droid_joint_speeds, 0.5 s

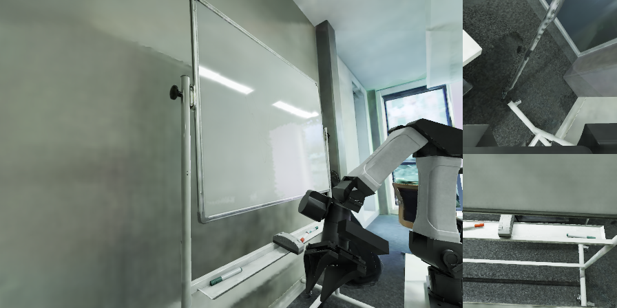R joints 38 81 39 -20 -32 -94, 219 237 116, -1 67 -75, 64 58 50, 33. Camera 39 686 392, 69 -72 10, -72 -70 -3

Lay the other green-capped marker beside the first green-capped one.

[-0.30, 0.21, 0.11, 0.17, -0.03, 0.05, 0.56]
